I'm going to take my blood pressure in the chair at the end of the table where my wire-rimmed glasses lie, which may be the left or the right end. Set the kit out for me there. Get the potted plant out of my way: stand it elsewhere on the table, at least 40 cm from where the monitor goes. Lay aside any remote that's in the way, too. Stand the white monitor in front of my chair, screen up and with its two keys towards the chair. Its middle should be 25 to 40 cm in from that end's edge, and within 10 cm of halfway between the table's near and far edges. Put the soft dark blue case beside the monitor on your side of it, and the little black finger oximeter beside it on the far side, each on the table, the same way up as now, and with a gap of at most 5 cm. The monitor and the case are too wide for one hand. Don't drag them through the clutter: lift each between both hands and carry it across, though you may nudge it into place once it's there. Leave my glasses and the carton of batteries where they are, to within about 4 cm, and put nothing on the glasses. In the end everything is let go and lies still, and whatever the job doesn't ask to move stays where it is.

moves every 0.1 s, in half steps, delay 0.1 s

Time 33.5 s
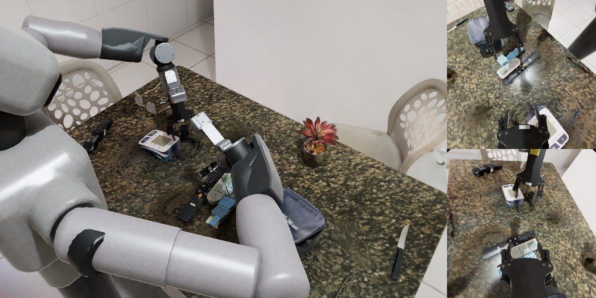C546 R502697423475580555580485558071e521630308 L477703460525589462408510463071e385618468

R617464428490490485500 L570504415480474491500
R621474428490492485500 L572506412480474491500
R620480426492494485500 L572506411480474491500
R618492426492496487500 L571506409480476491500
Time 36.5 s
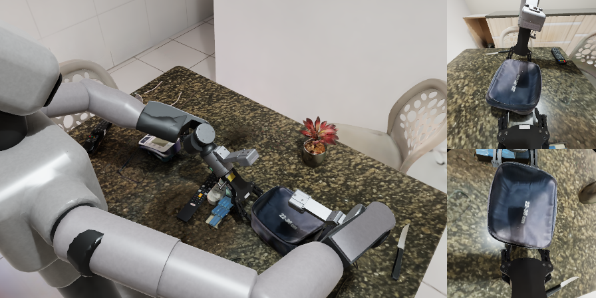C546 R567719377489592538566479572071e519631301 L529720402561567457440503420071e412652448

R484476515 L508468487
R486454514 L506442485
R488436516 L506422485
R490426518 L510412486497504496500
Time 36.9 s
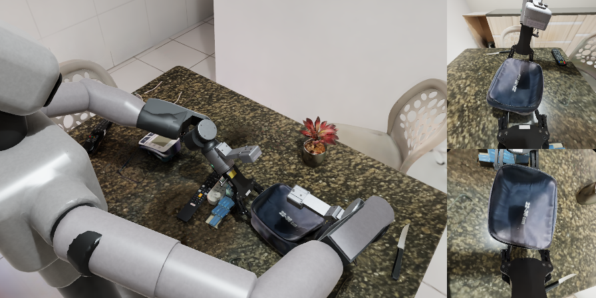C546 R566712377488592537566479572071e519629299 L529714402560567457440502420071e412650449

R490426516 L508412487497504496500
R489434518 L508420487497504494500
R489442518 L508430487497504494500e497490507
R486464516 L506454485e498498502
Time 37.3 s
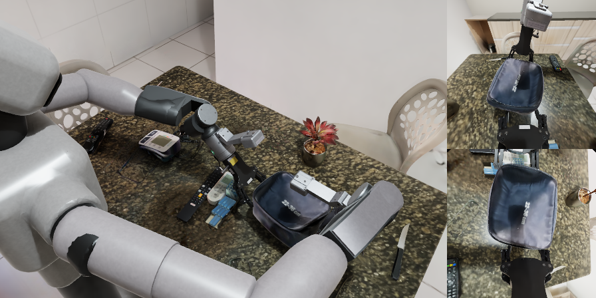C546 R567700377489592537566479572071e518627297 L530702403560568457440502420071e412646451

R486482516 L506472483497502494500
R484494515 L504484483
R484494515 L504484483
R484494515502494502500 L504484483
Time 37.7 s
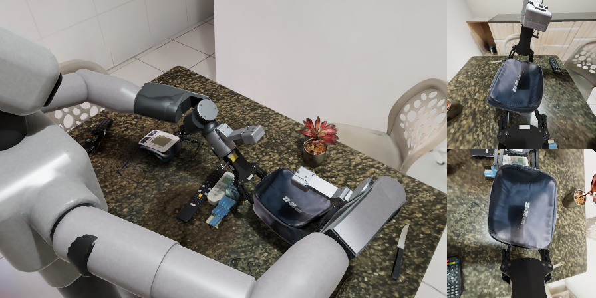C546 R567699377489592538567479572071e518626296 L530700403560567457440502420071e412646451

R486494514502494502500 L504484483
R486496514 L504484483
R484496515 L504484485
R484496515 L504484485
R484496515 L504484485
R486496514 L504484485
R486496514 L504484485
R484496515 L504484485
R474496530502494502500 L490486499495502495500
R462496544502494502500 L476486516495502493500
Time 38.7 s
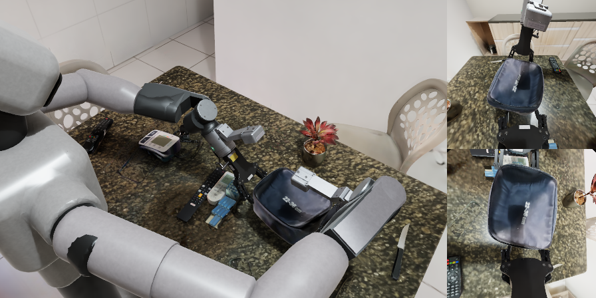C546 R566699378489592538566479572071e518626297 L529700403561567457440502420071e409647453

R443496567502492502500 L457488537492500489500
R431496581502492502500 L443488551492500487500
R420496587502490502500 L432490559492500489500
R416496585502490502500 L430488557492498489500
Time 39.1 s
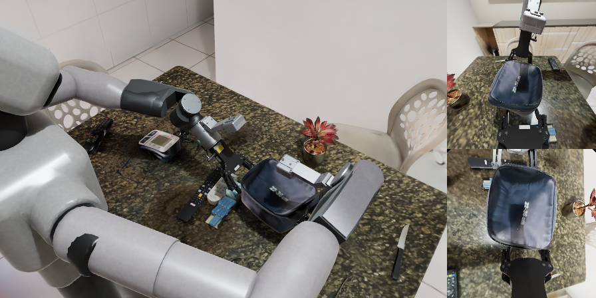C546 R556699391488592538565479573071e519627300 L518700415565561455442502419071e395648459

R413494582502490502500 L427488555492498489500e402518521
R410494578502490502500 L425490554492498489500e403518514
R408494574502490502500 L424490550492498489500
R406496573503490504500 L422492550495498491500
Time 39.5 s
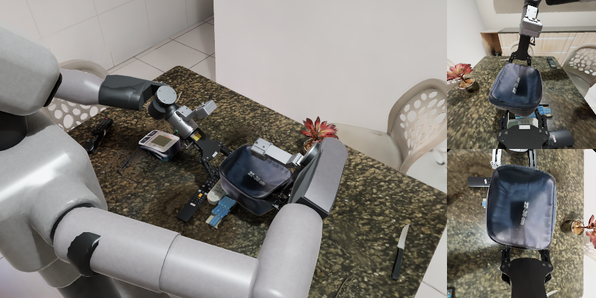C546 R541699405487592537563479575071e521627306 L503700427570555454444502417071e376650463

R403496571503492504500 L420492546495498493500
R401496567502492502500 L418492545495498493500
R398496562502490502500 L415492541495498493500e407494489
R395494558500490502500 L413492539497498494500e409492485
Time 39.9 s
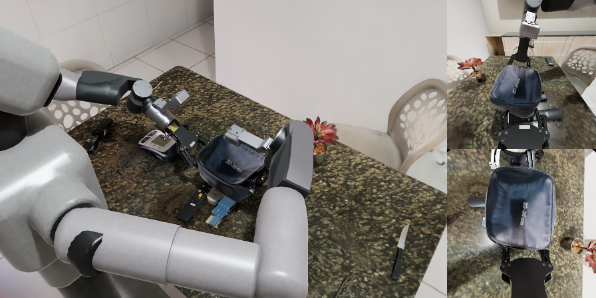C546 R525699417486592538561478576071e522628314 L486700438573551455446502416071e358647463

R395496554500490502500 L412492535497498494500
R393496552502490502500 L410492534497498494500
R389496545502490502500 L409492528
R389496541500490502500 L407492526500498498500
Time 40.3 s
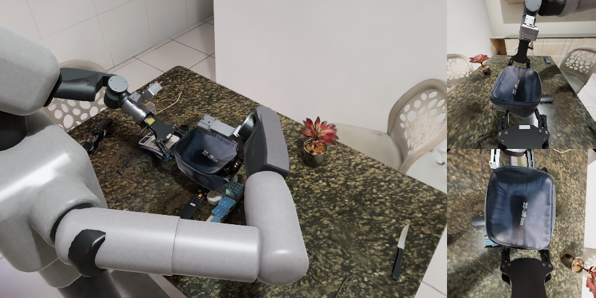C546 R507699427485592537558478578071e522630323 L468700446575549456448502414071e342642460

R388496539500492502500e495528551 L408492522500496498500
R388496535500492502500e492532554 L406492520
R383498529501490504500 L403494514500498500500
R385496527501490504500 L405496512
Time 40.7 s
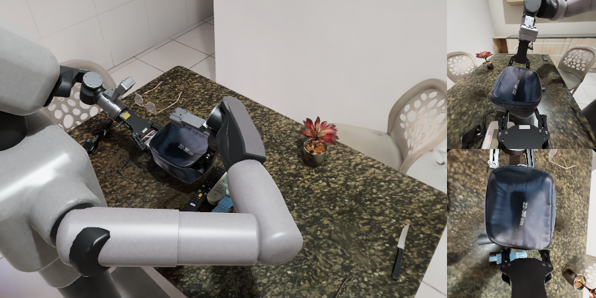C546 R489699434485592536556478580071e521634333 L448699452577549458451502413071e328633454

R384496521500492502500 L404496506500498502500
R384496519500492502500 L404496504
R381496514500490502500 L401496501500498502500
R382496511500490502500 L403496498503498504500
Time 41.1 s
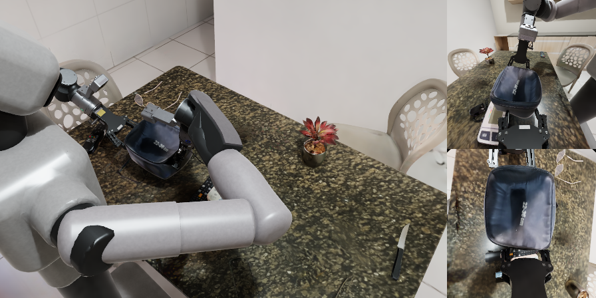C546 R469699438484592536554478581071e518638344 L428699455577551461453502412071e318623447

R382498507500490502500 L402500494503498506500
R382502505500492502500 L404502492501498506500
R399524501501492504500 L422526489
R419546498501492504500 L442548488500500502500e505484503
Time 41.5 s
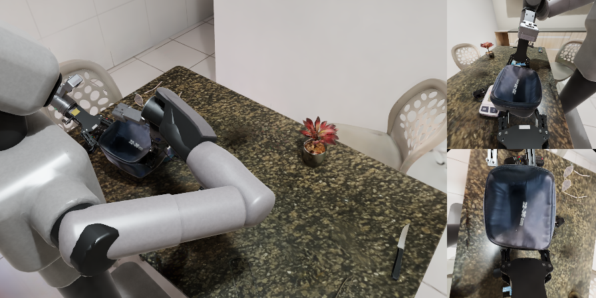C546 R451701439484592535552477582071e512643354 L409702455575555464455502411071e313614441

R449564495498494502500 L472564488e515510522
R469572495 L492570489
R481558495 L504554489
R483542494 L506538489
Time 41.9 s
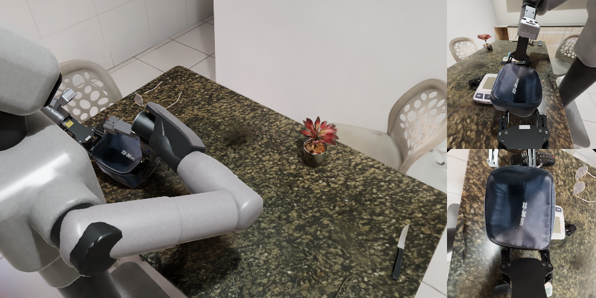C546 R446714439484592534551478583071e509650356 L404715455575556464456502410071e315617444

R491524495 L507524493
R497518492 L503520493
R508508487 L494508499
R518502483 L483502507
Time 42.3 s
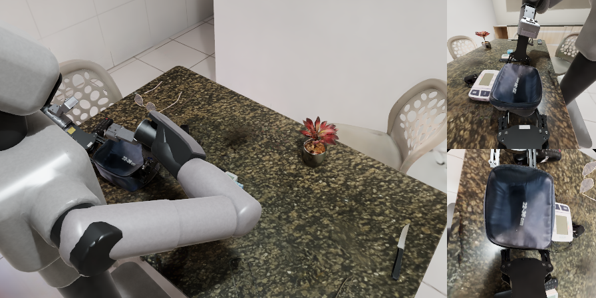C546 R446718438482592534550478584071e509652354 L404719455575555464455502411071e316620445

R513498490 L485500506
R506498497e508488497 L490502501
Re506488501 L495500497
R502496500 L495500497
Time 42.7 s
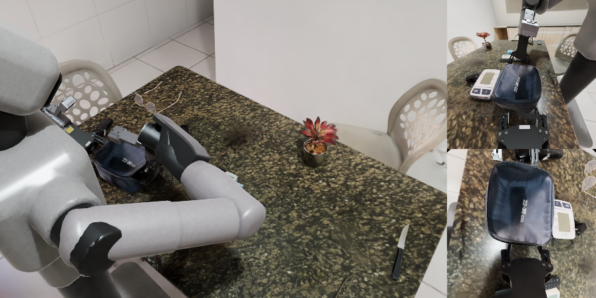C546 R448718437482592534550479584071e510651352 L403719456576555464455502411071e317620445

R502496500 L497500496
L497500496
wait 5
R502486500 L498486500
R504472497 L496472503
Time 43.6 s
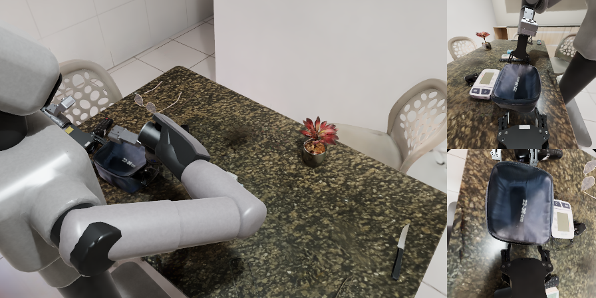C546 R448717436482592534550479584071e511649352 L402718455575555463455502411071e316618445

R506444499 L495444509
R508424497 L495424509
R508412501 L496414511
R508412501 L495414509
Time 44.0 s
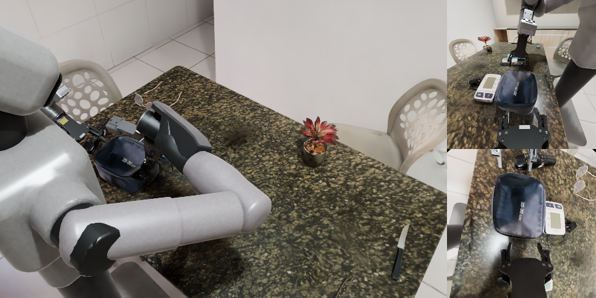C546 R449704435482592533550480584071e513644353 L400705456575554463455501411071e314611441

R507432503 L497432509
R507452503 L499452506
R502478500 L503476504
R500492502e504486499 L503492504
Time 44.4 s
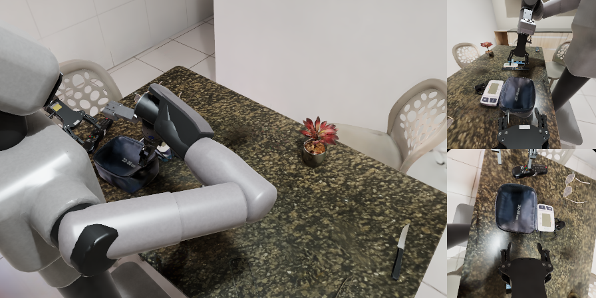C546 R450694436482592534550478584071e514638353 L400695456575555463455502411071e312605436

Re504490499
hold
hold
hold
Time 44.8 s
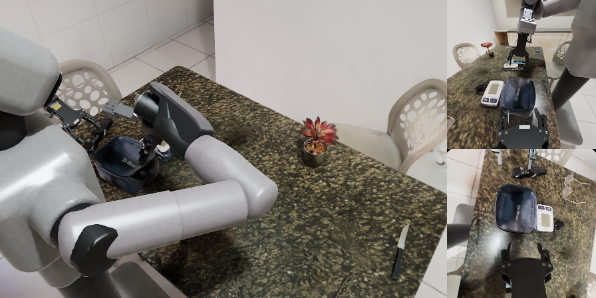C546 R450694436482592534550478584071e515636353 L400695456575555463455502411071e312604436

hold
hold
hold
hold
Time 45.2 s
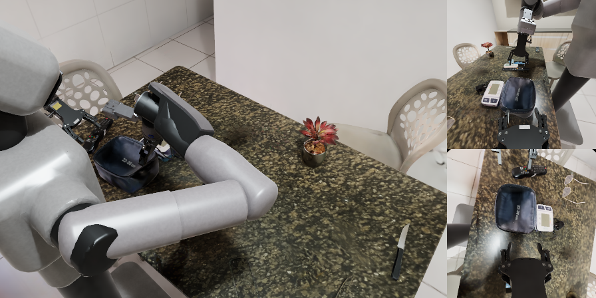C546 R450694436482592534550478584071e515636353 L400695457575555463455502411071e312604436

hold
hold
hold
hold
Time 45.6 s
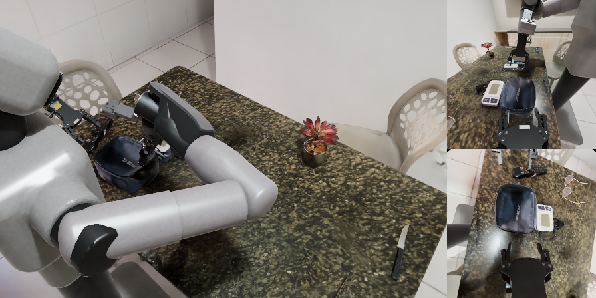C546 R450694436482592534550479584071e515636353 L400695457575555463455502411071e312604436

hold
hold
hold
hold
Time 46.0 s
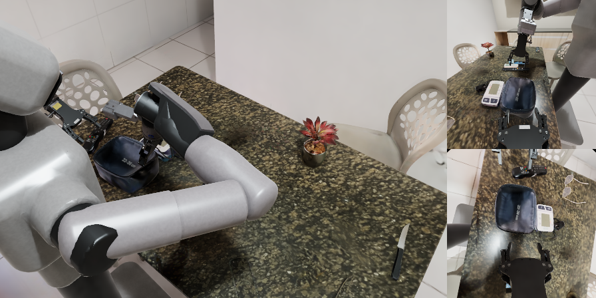C546 R450694436482592534550479584071e515636353 L400695457575555463455502411071e312604436

done
